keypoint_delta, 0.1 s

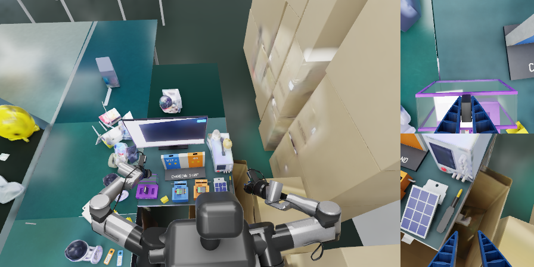R 290 1278 471, -27 82 51, 88 0 47, 26. L -361 1311 546, 1 92 39, 100 0 -3, 12. Camera 1450, 0 83 55, 100 0 0

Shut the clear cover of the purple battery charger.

R500500500504500502496500498 L498505455498483534507483534
